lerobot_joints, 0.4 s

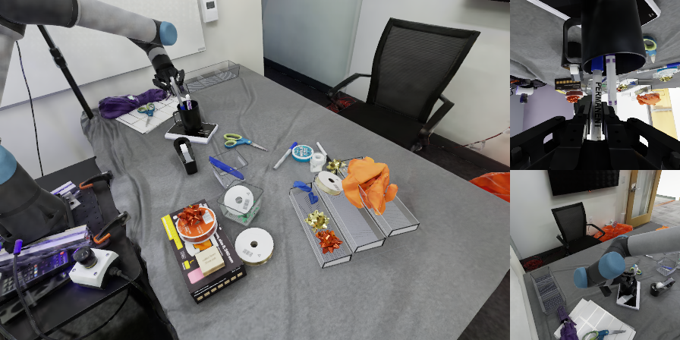R joints -152 -47 73 -67 -138 -28, 543 231 183, -9 -90 -44, 99 -14 8, 11. Camera 270 -725 624, 39 62 -68, 82 -58 -6
{"j1.pos": -152.0, "j2.pos": -46.7, "j3.pos": 72.7, "j4.pos": -67.4, "j5.pos": -138.5, "j6.pos": -28.3, "grip.pos": 13}

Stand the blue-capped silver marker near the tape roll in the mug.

{"j1.pos": -152.1, "j2.pos": -45.1, "j3.pos": 73.8, "j4.pos": -70.2, "j5.pos": -138.3, "j6.pos": -28.5, "grip.pos": 0}
